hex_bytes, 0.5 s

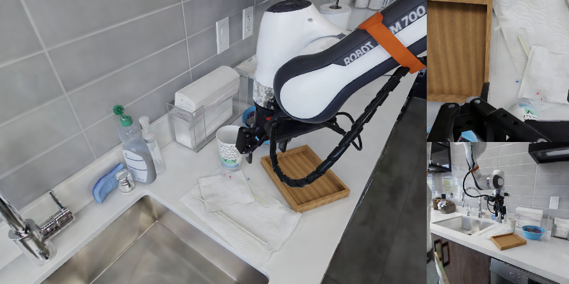R 102 462 482, -2 100 5, -93 0 -37, 88. Camera 604, -3 65 76, 100 5 0

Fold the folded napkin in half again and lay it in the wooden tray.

745A059C87F6859876003
